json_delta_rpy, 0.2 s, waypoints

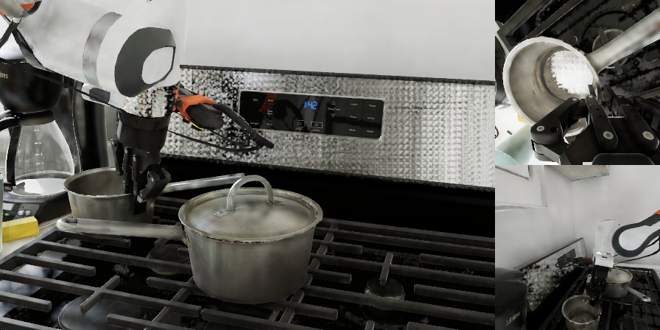R 636 18 100, 7 27 -96, -21 -94 -28, 20. Camera 35 -647 432, 77 57 -29, 60 -80 0

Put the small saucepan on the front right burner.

{"arm": {"position": {"x": -0.1, "y": 2.2, "z": -2.0}, "rotation": {"roll": 0.9, "pitch": 0.3, "yaw": -0.1}, "grip": 0.01}}
